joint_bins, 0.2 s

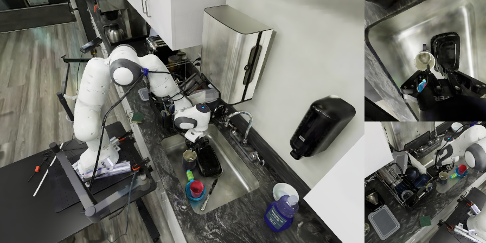R joints -15 27 -9 -129 10 152 85, 479 -214 157, -4 4 -100, 88 -47 -6, 37. Camera 8 -813 1172, 37 59 -71, 85 -53 0

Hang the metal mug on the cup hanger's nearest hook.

129 128 128 128 129 128 128 106
